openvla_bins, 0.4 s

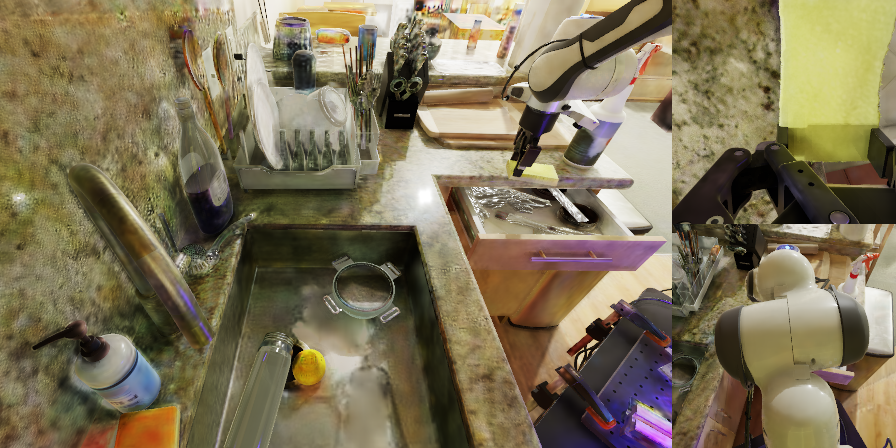R 482 -152 870, -3 74 67, -26 65 -72, 59. Camera 665, 3 -73 -68

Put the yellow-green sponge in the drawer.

94 176 91 130 87 91 54
